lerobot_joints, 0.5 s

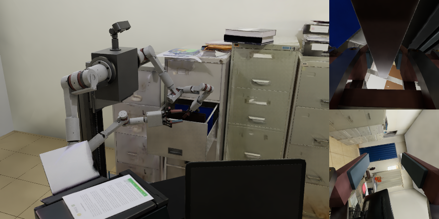R joints 108 -65 -139 -126 -35 41 -25, 440 -84 385, 91 41 10, -4 -15 99, 57. L joints -116 -72 128 -99 -54 145 -62, 324 411 196, -62 23 -75, 1 -95 -31, 28. Camera 902 -1615 1007, -32 88 -34, 94 34 0
{"right_j1.pos": 107.5, "right_j2.pos": -64.6, "right_j3.pos": -138.8, "right_j4.pos": -125.9, "right_j5.pos": -35.1, "right_j6.pos": 40.8, "right_j7.pos": -24.9, "right_grip.pos": 73, "left_j1.pos": -116.0, "left_j2.pos": -72.0, "left_j3.pos": 127.7, "left_j4.pos": -98.5, "left_j5.pos": -54.1, "left_j6.pos": 144.8, "left_j7.pos": -62.4, "left_grip.pos": 36}

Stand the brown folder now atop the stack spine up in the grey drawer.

{"right_j1.pos": 107.2, "right_j2.pos": -65.0, "right_j3.pos": -138.9, "right_j4.pos": -125.7, "right_j5.pos": -35.4, "right_j6.pos": 41.1, "right_j7.pos": -24.9, "right_grip.pos": 72, "left_j1.pos": -112.1, "left_j2.pos": -72.0, "left_j3.pos": 125.7, "left_j4.pos": -98.6, "left_j5.pos": -47.7, "left_j6.pos": 144.8, "left_j7.pos": -57.7, "left_grip.pos": 0}
